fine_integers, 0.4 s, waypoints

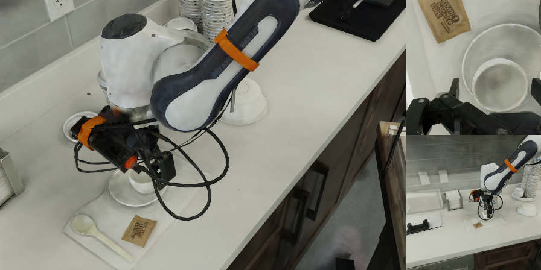R 617 87 47, -2 1 -100, 84 -54 -2, 84. Camera 407 663 754, 12 -70 -70, -99 -16 0
61750,8712,4689,-27463,-14971,220,8377

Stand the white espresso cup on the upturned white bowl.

62152,8592,4183,-27706,-14957,-28,8365
